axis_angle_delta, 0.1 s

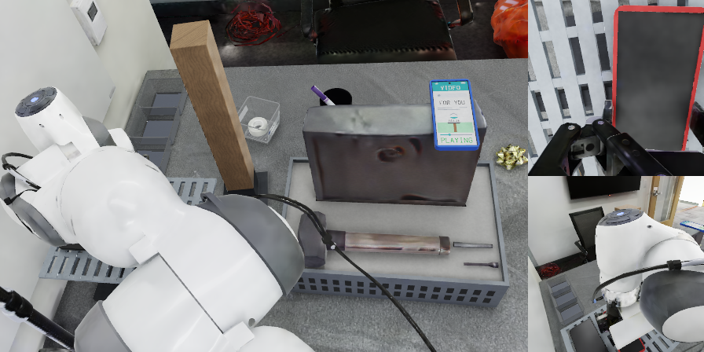R 446 492 235, -1 0 -100, 17 99 0, 71. Camera -10 4 1066, 55 21 -81, 13 -98 -16

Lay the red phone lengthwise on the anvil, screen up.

position: 0.0 0.0 0.8; rotation: -0.05 -0.02 1.00 0.3; gripper: 5.6
